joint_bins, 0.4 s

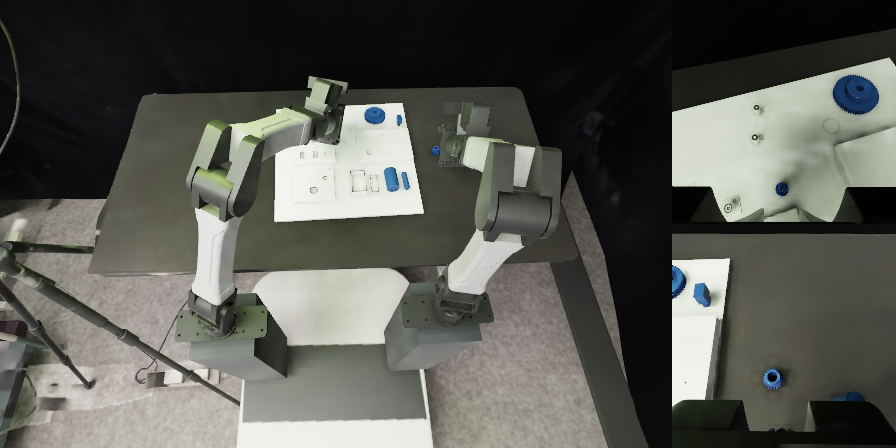R joints -11 95 50 -2 -6 -6, 388 -316 42, 69 -3 -73, -5 -100 0, 10. L joints -32 122 89 -13 -11 -10, 471 -10 57, 68 -20 -70, -29 -96 -1, 30. Camera -192 2 830, 46 -2 -89, -6 -100 -1

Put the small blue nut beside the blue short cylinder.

128 128 127 129 128 128 0 129 132 130 131 130 130 103
